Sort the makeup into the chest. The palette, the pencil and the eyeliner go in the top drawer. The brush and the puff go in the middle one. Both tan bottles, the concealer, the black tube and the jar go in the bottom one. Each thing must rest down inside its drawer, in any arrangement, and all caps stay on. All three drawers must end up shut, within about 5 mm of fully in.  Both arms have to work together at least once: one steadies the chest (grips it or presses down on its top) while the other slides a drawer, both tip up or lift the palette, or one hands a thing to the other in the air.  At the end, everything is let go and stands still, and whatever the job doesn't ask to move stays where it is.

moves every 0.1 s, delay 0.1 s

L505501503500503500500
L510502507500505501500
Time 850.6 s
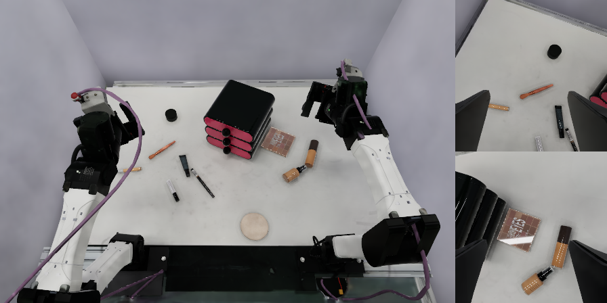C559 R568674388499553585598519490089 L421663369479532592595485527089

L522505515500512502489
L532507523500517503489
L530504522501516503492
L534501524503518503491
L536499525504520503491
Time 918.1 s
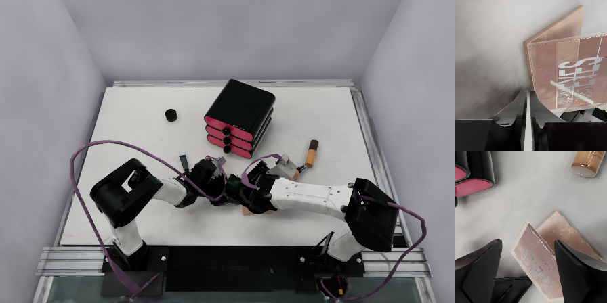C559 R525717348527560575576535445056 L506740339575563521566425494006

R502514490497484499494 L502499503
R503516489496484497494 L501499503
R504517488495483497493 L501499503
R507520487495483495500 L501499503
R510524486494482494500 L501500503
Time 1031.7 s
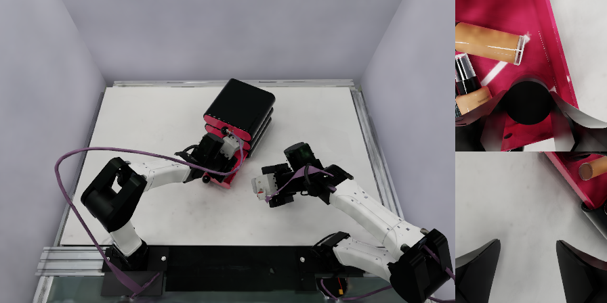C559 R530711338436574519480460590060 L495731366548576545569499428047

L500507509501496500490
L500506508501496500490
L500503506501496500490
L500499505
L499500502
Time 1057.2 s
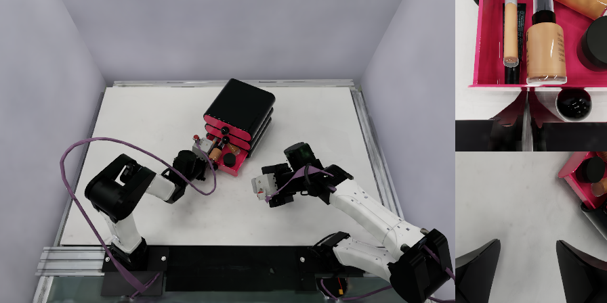C559 R530711338435574519480460589060 L478738378542548577588501452004

L519475540514501492500
L519477540513501492500
L515478532510501493500
L513478529509501494500
L512480526509501495500
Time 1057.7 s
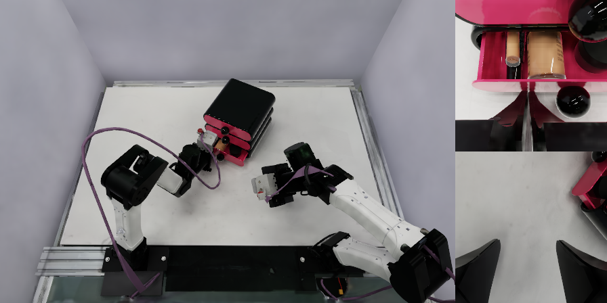C559 R530711338435574519480460589060 L483737387544538581588501452004

L512482526508501495500
L510484525508501495500
L509483523507501495500
L509483523507501495500
L509483523507501496500
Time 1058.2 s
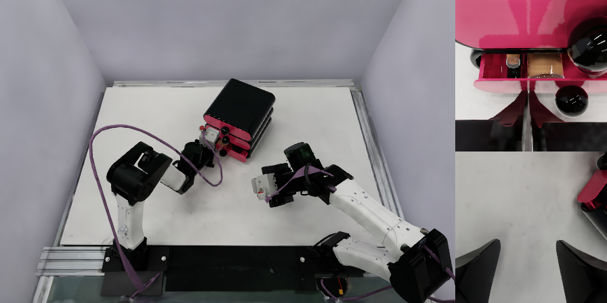C559 R530711338435574519480460589060 L485736392545534582588501452004

L509483522507500496500
L507484519506500496500
L505484516505500496500
L505484514505501496500
L504485514505501497500
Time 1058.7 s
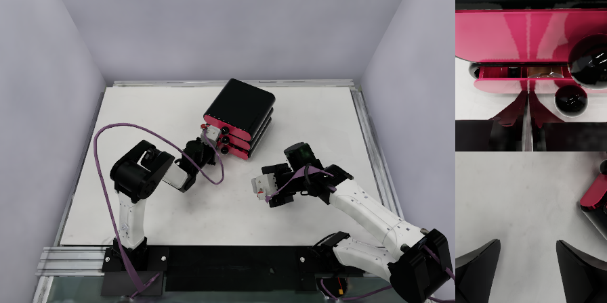C559 R530711338435574519480460589060 L487736394546532583588501452004

L504484514505501497500
L504485514505500497500
L503486512504500497500
L502491507503500498500
L501496503
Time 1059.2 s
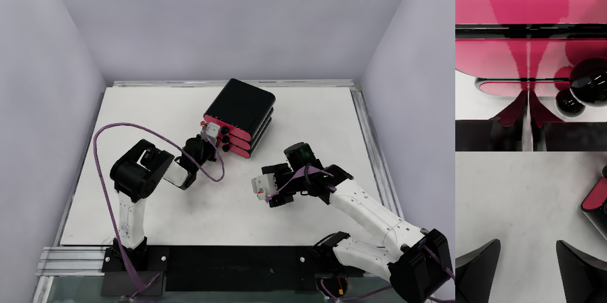C559 R530711338435574519480460589060 L488733397546529584588501452004

L501496503
L501496503
L501496503
L501496502
L501496502
L501496501
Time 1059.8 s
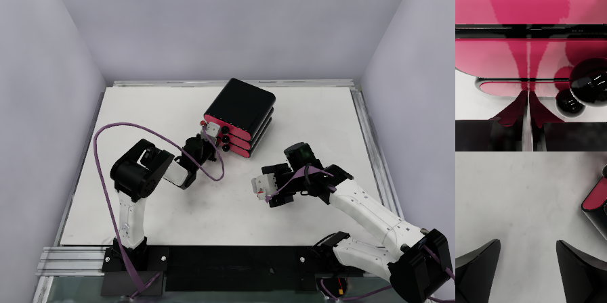C559 R530711338435574519480460589060 L488733397546528584587500451004

L501496501
L501496501
L501496501
L501497501
L501497501
L501497501
L501497501
L501498501
L501498500
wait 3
L497499494
L494500488
L489493479500501500508
L484487469499501500508
L482473464497500501530
L482464464495500502524
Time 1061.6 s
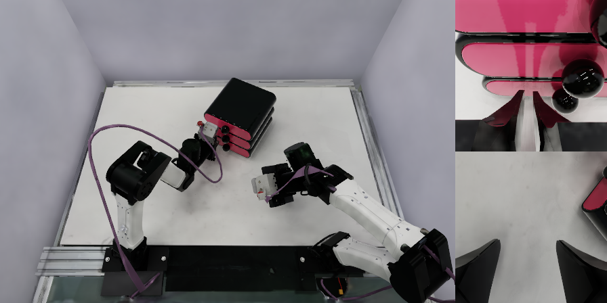C559 R530711338435574519480460589060 L487726395547522585587500451015

L483464465493500504540
L482475463488500507525
L483510466483500509518
L486539473480500511500
L489557480479500512500
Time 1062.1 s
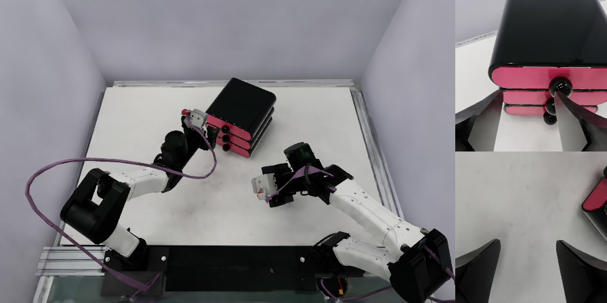C559 R530711338435574519480460589060 L484695389549507587587500451059

L491560482480500511500
L492553483483500510500
L493549484485500509500
L493545485486500508500
L493538488488500507500
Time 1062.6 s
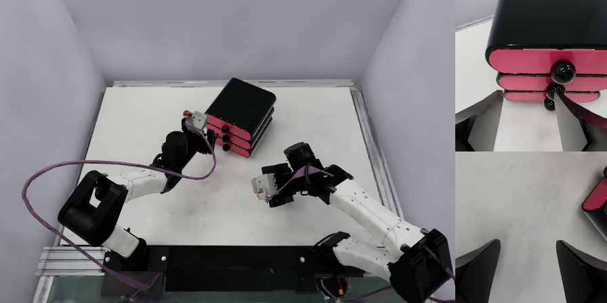C559 R530711338435574519480460589060 L482701387548517586587500451059

L495524492492500505500
L497511496496500502500
L499504498
hold
hold
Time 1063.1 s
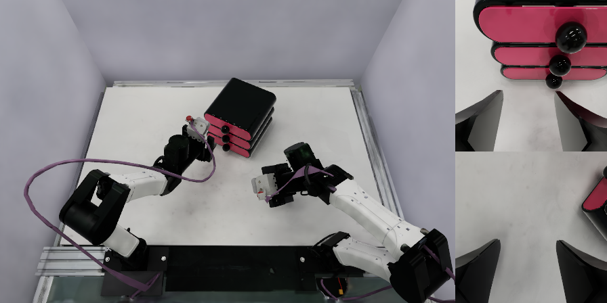C559 R530711338435574519480460589060 L481710385547528584587500451059

L500497501
L500497501
L500497501
L501497501
L501498500
L501497500
L501498501
L500498501
L500498501
L501498500
L501498500
L501498500
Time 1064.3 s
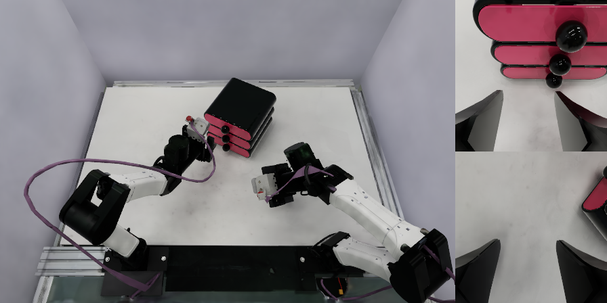C559 R530711338435574519480460589060 L480710385547528584587500451059

L500498501
hold
hold
hold
hold
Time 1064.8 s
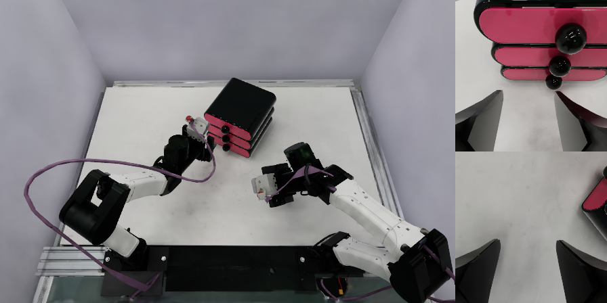C559 R530711338435574519480460589060 L481709385547527584587500451059

hold
hold
hold
hold
hold
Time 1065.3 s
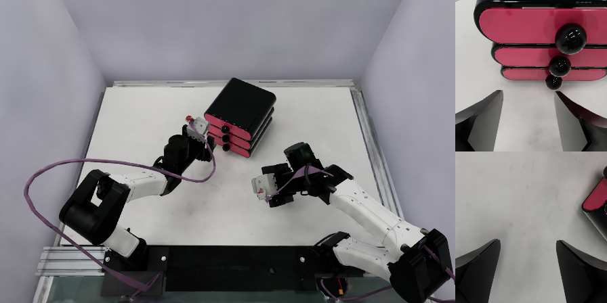C559 R530711338435574519480460589060 L481709385547527584587500451059

hold
hold
hold
hold
hold
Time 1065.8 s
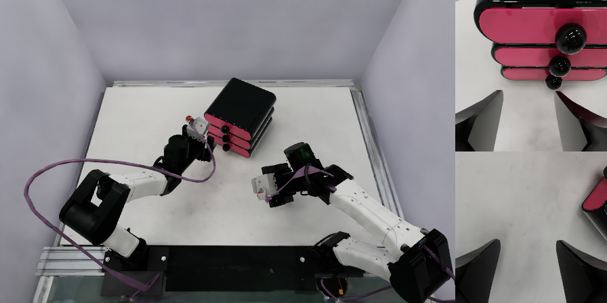C559 R530711338435574519480460589060 L481709385547527584587500451059

done
